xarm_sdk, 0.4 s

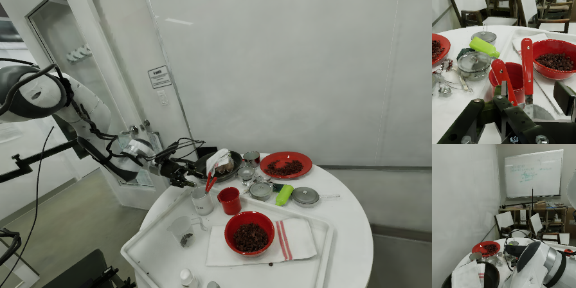R 589 98 163, 36 -86 -38, -92 -38 0, 54. Camera 290 -461 566, 57 72 -39, 70 -68 -24
arm.set_servo_cartesian([589.0, 98.3, 162.7, -179.6, -68.0, -67.8])
arm.set_gripper_position(558)

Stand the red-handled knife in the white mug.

arm.set_servo_cartesian([570.8, 135.8, 230.4, -180.3, -68.0, -67.3])
arm.set_gripper_position(560)
